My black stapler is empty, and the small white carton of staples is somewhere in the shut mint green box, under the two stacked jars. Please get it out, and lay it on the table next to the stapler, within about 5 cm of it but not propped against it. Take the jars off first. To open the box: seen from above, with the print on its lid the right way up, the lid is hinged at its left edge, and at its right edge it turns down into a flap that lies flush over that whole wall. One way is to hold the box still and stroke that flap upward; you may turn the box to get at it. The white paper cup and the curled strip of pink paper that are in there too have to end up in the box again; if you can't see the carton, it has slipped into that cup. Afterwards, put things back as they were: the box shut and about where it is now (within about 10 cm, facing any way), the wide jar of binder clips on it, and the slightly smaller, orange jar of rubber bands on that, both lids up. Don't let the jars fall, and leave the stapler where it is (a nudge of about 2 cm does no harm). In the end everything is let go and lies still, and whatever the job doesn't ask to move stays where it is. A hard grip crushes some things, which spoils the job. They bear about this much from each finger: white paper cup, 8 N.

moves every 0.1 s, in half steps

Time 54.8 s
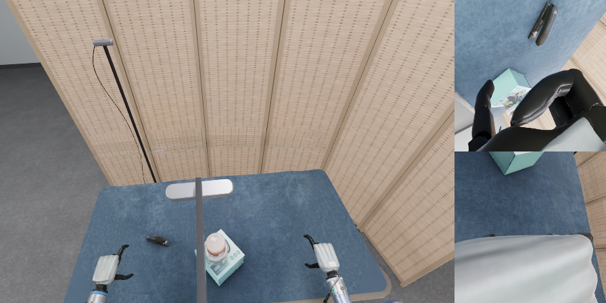C545 R585756355441566546502444583103e615693278 L393754346552565556475450583103e378686267

R472504506494498504500 L526504506494502498500
R441508512486496505500 L553508511488506493500
R431508514484494507500 L559510514489508491500
R435506516484494507500 L555512511486506493500
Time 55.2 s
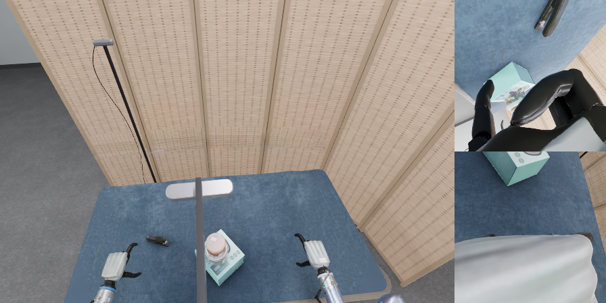C545 R575757357437568539502452588103e614691282 L403755348557566549476457587103e378684270

R433508516484494505500 L559512512486506493500
R435506516486494505500 L559508512488506493500
R435508514484494507500 L557508514486506493500
R431508516484494507500 L561508514487508491500
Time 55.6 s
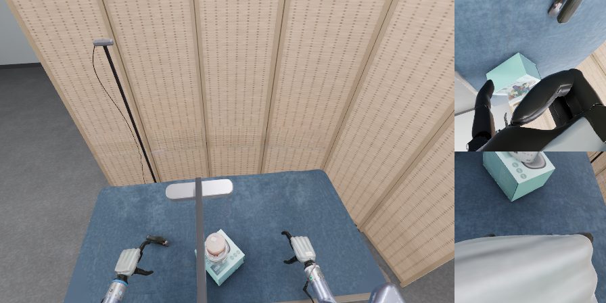C545 R563759360434569530500461592103e613689287 L414757350561567541477465591103e379682274

R433506514486494507500 L557510514488508493500
R433508514484494507500 L557510514488506493500
R429508514482494507500 L563510514487506491500
R431506514483494509500 L561510512487506491500
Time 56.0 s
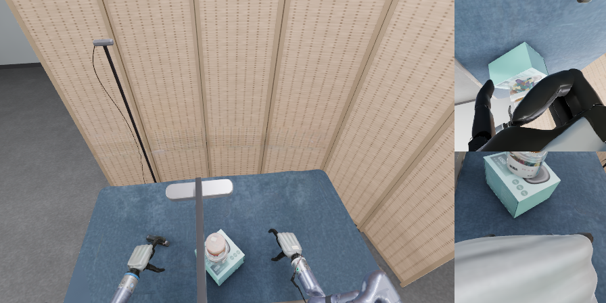C545 R548760364429569518498473596103e610689297 L427760353567567531480476595103e380681281

R431508514483494509500 L561510514486506493500
R429510514484494507500 L565510514487508491500
R431506510486494507500 L561508512489508491500
R432506506484496507500 L559510512488506493500
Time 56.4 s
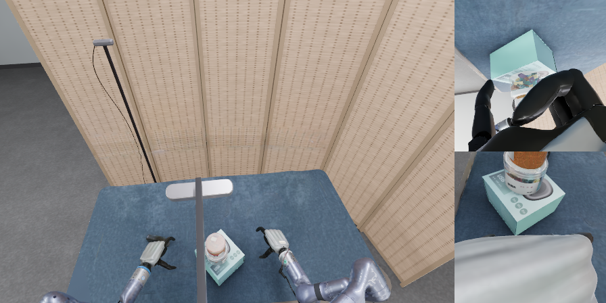C545 R534762366426567508495483599103e605689306 L439762356572566522484485598103e382681288

R430506504484494507500 L561510512486506493500
R432506500486494507500 L559508512489506491500
R460504500490496503500 L536506506492504496500
R468502498492498503500 L530506504494504496500
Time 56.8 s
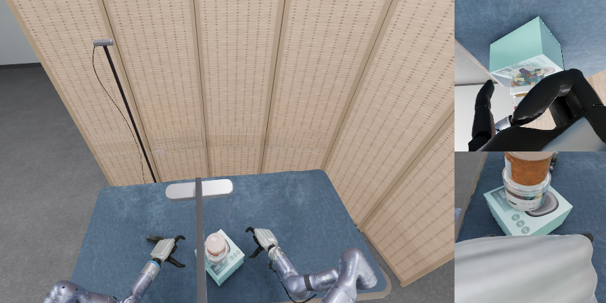C545 R524763366423564499493492599103e599688313 L449763358575564515487493599103e385682294

R468502496492498501500 L530504506494504496500
R466502494494496502500 L530504506494504496500
R470500496494498504500 L522504505
R476502497494498504500 L518504505496502498500
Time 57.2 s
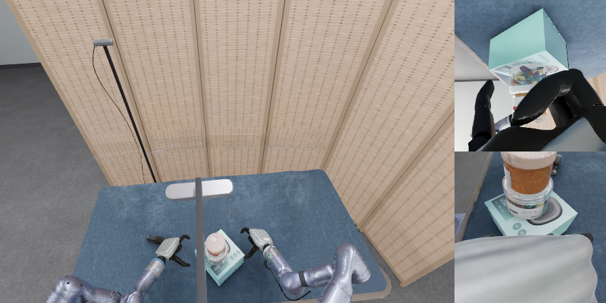C545 R518764366423563496492496600103e596688316 L454764359577563511488496599103e386682297

R480500497 L516502505
R484502497 L514502505496502498500
R484500497498498502500 L514502503
R484500497496498502500 L514502503
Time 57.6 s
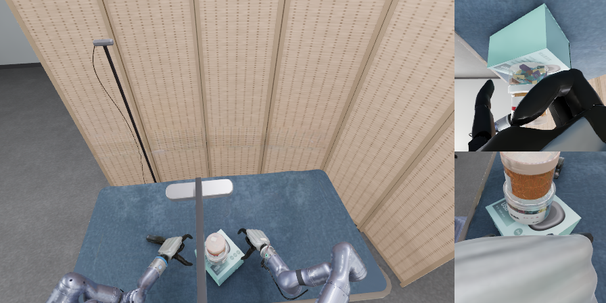C545 R515764365422562493490499600103e594688318 L457765359578562509489499599103e388682299

R486500499 L514502503498502498500
R492500500 L510498501
L502500500
hold
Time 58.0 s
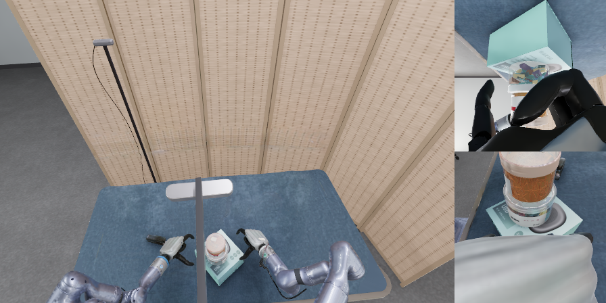C545 R514764365422562493490500600103e593689319 L458765360579561508490500600103e389683301

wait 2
R472510496 L528510502
R444520493 L556520501
R444518491 L558516500
R450514495 L554512501
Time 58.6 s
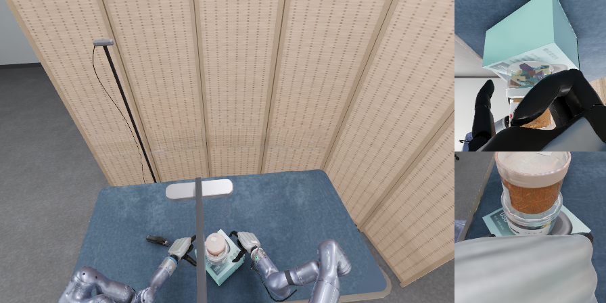C545 R504767363422562492490500599103e586695323 L467768360578562508491500600103e393689306

R452512497 L554512505
R464508496 L540510500
R472506498 L530506504
R472504500 L530504506
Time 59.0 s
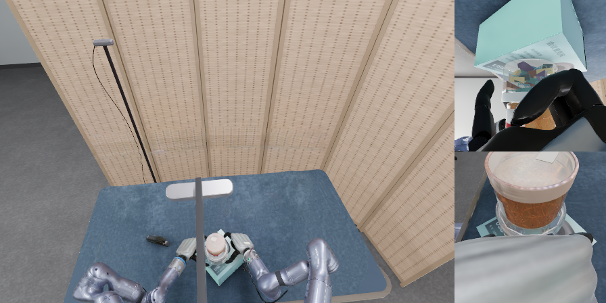C545 R498769363422562493490500600103e580699326 L474770360578562508490500600103e397694311

R470502496 L530502504
R486502499498500500495 L516502503500498500495
R496502502498500500495 L506500502500498502495
R500500502500500500489 L504498500500500500489
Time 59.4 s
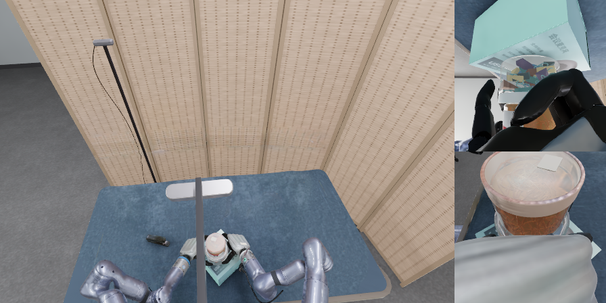C545 R494769362422562492490501599097e576700328 L478770361578562508490500599097e400697313

R500498502502500500489 L502498500500500500489
R500498500500500500489 L500500500500500500489
R500500500500500500489 L500500500500500500489
R500500500500500500495 L500500498500500500489
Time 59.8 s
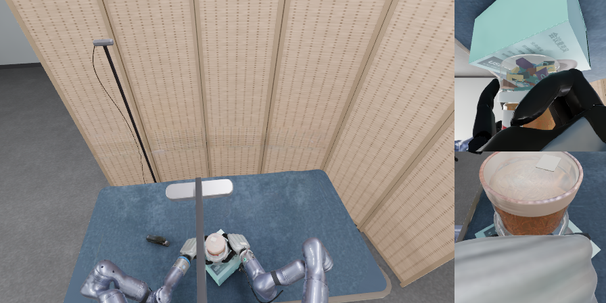C545 R494769362422562492490500599090e576700328 L478770361578562508490500599089e400696313

R500500500500500500495 L500500500500500500495
R500494500500500500495 L500494500500500500495
R500490500500500500505 L500490500500500500495
R500476502 L500476502502500500505
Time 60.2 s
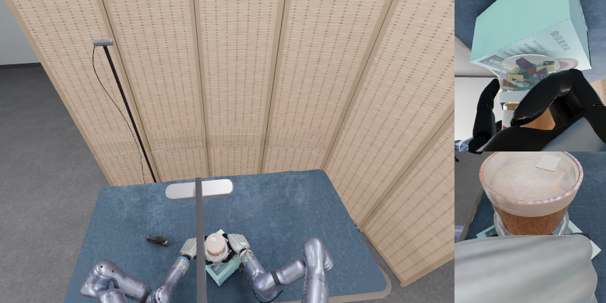C545 R494768362422562491490501599090e576699328 L478769360578562508490501599089e400695313

R500464504 L500466502
R500474504 L500474504
R500490504 L502490502
hold
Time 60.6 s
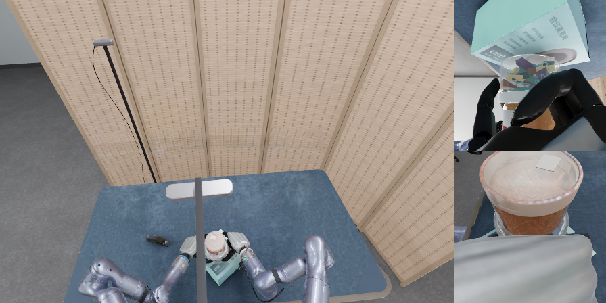C545 R494765362422562491490501599090e577696328 L478765361578562508490500599089e400692314

hold
hold
R500498532 L502498532
R500498562 L500498562
R498496558 L501496556
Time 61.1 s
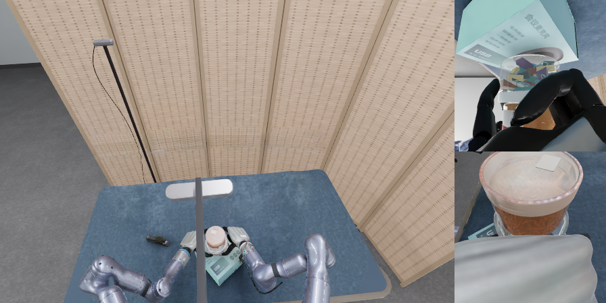C545 R494764370422562492490500599090e577694328 L478765368578562509489499599089e402690315

R499498554 L501498554
R500500564 L502500564
R499496556 L501496556
R499498554 L501500554
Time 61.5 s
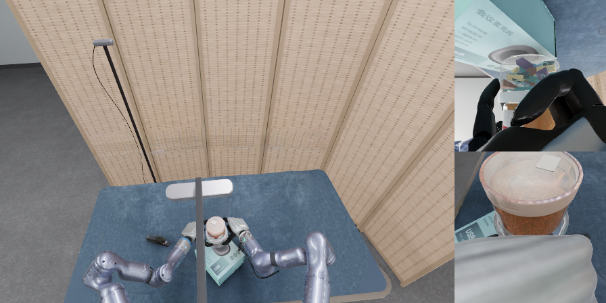C545 R494764381422562492490500600090e576691329 L478765380578562509490500599088e404688317

R498500564 L500500564
R499498556 L501498556
R499500554 L501500554
R498502562 L502502562
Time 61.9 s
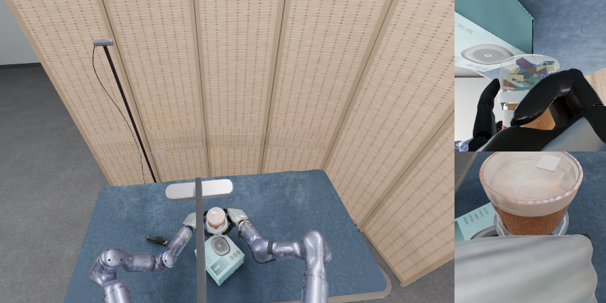C545 R494764394422562492490500600090e573690330 L478765392578562509490499599088e408687320

R499500554 L501500554
R499502552 L501504552
R498506562 L500506562
R497502550 L501504550
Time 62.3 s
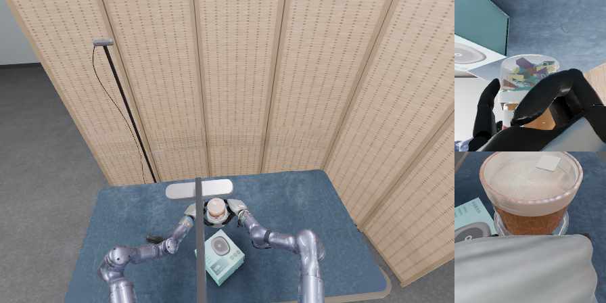C545 R494764406422562492490500600090e568691332 L478765405578562509490499599088e412690322

R498526532 L502526532
R498550528 L500550528
R497566516 L501568516
R498572506 L502572506
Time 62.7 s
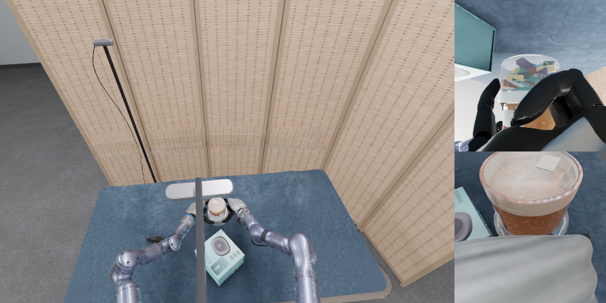C545 R494772412422562493490500600090e564699332 L478773410578562509489499599088e415699323

R498552500 L500552500
R496544498 L500544500
R498542504 L500544504
R498546498 L500548498
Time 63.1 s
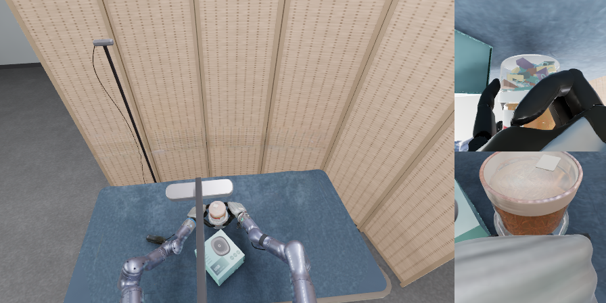C545 R494783413422562492490500600090e561710329 L478784411578561509489499599088e419711320

R496534498 L500536500
R498528500 L500528500
R496524498 L500524498
R496520496 L500522498
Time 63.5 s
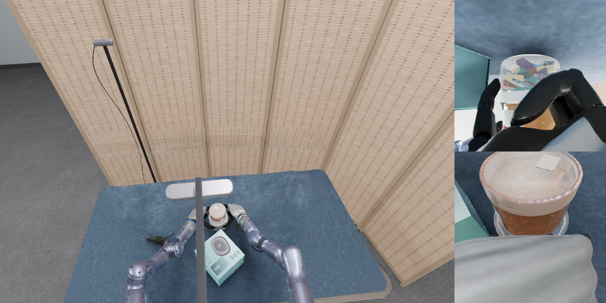C545 R494789413422562492490500600090e558716326 L478789411578561509489499599088e422716318

R498518498 L500520498
R498512498 L500512498
R498512498 L500512498
R498514498 L502514498
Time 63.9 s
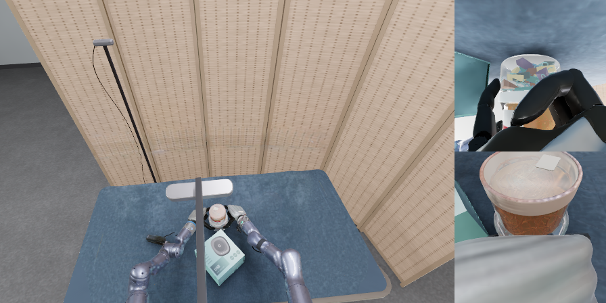C545 R494791413422562492490500600090e556720325 L478792411578561509489499599088e424718318

R498516496 L502518498
R498510498 L502512498
R498504498500500500518 L500506498498502502518
R498502498500500500518 L500502498498502500518
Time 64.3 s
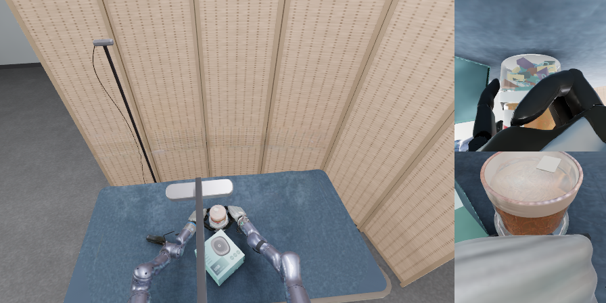C545 R494793413422562492490500600094e555722323 L478793411579561508490500599093e425719318

R498502498500500500508 L500502498500500502509
L494502502
hold
L498504498
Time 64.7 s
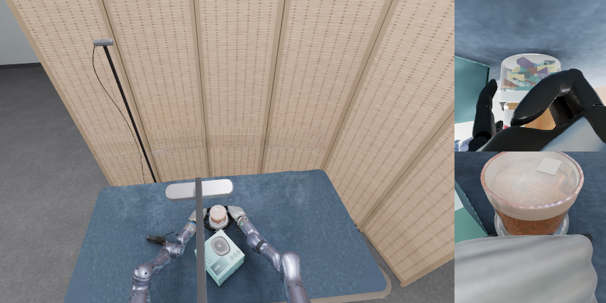C545 R494793413422562492491500600097e555722323 L478793411578561508490500599096e425719318

hold
hold
hold
hold
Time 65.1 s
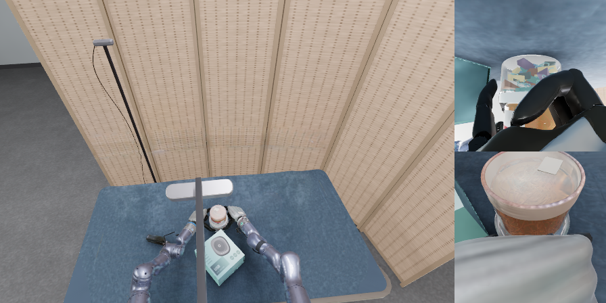C545 R494793413422562492490500600097e556721323 L478793411578562508490500599096e424719318

R520494501 L472490496
R540486504 L446482495
R552482507 L427476489
R550484501 L431476476502500500500
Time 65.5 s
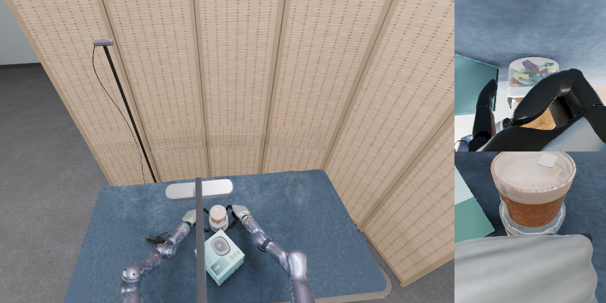C545 R500791413422562492490500600097e561720324 L470791409578562508490500600096e417716316

R528492498 L459482483
R527496490500498502500 L463484476
R524496475 L467480454500502498500
R532496476500496502500 L455478455498498494500
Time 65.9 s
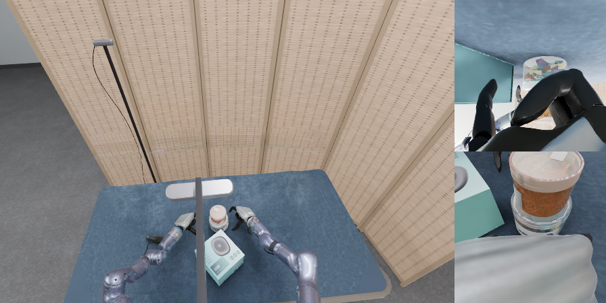C545 R506790410421561491488500599097e570719322 L462787401580560507491501600096e404712310

R530496470500496502500 L453478457502498498500
R529498460500496504500 L457478449502498496500
R527502460500496504500 L457480453
R528502462500496502500 L457482451
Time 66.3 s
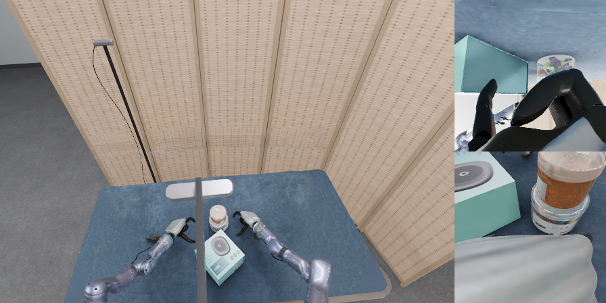C545 R511790402420559488485500599097e580720316 L454782390581558508490500600096e394708301

R527498458500494502500 L457478447500500498500
R525500459498496504500 L457482451
R527500456498496504500 L463488448502500500500
R525498447500494504500 L474488438502500496500
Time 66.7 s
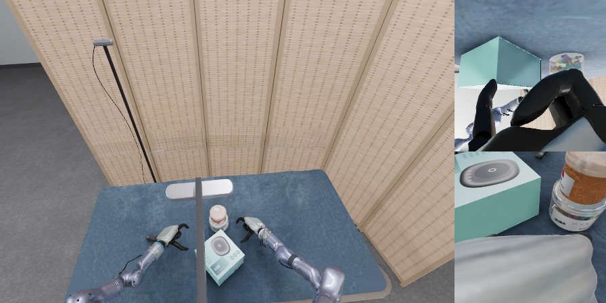C545 R516790392419557484481501598097e588722309 L447779379582556508490500600096e387704292

R523500459 L479494451
R521500459500496504500 L491502451
R519498449500492504500 L504508438502500498500
R517502457498494504500 L503510448
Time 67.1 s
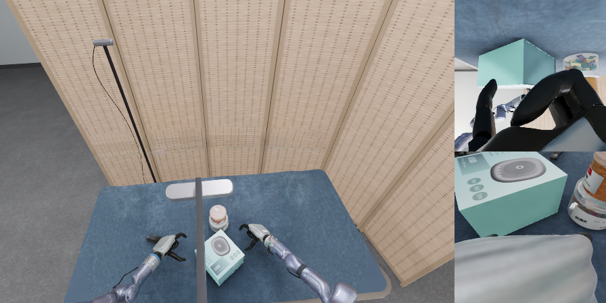C545 R520790383419555481478500597097e593726298 L446780368583555508490500600096e383704284

R510498461 L511514453500500498500
R509496454500496504500 L523518447500500496500
R513500455500494502500 L526524441
R513498455498496504500 L526522443500498496500
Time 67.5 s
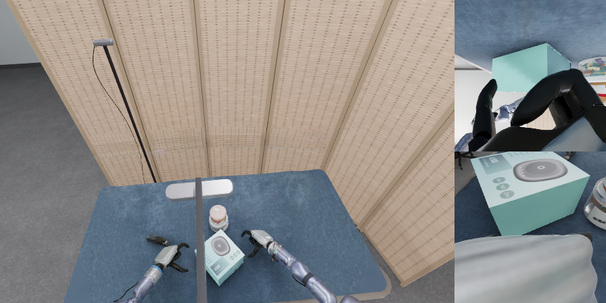C545 R522790374418553478475500597097e596729289 L450784357584553508490500600097e383707278

R507496450498494504500 L526520443
R509498454500496504500 L525520447500500496500
R504496474 L514510471
R503496478498498504500 L512510475
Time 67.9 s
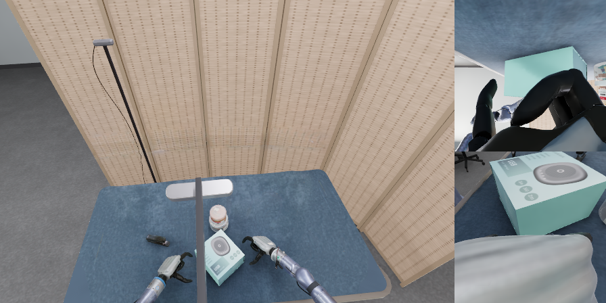C545 R524789367418552476472500596097e597731281 L454787348585551508490500600097e384712272

R503496476 L510510475
R503498478500498502500 L514510473
R503498480 L509506481500500498500
R503498484 L507506482
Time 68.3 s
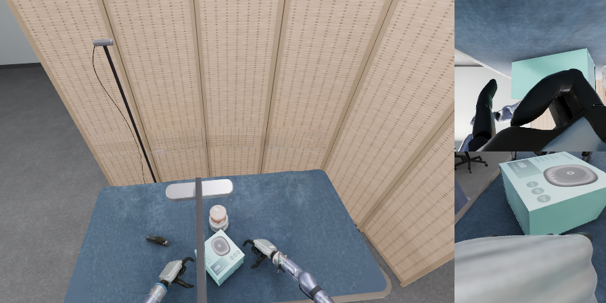C545 R525789362417551475471500596097e597731277 L457789343586551508490500600097e385714269

R501498488500498502500 L505506486
R501498490 L505506488
R501498490 L505504488
R503498488500498500500 L505504486
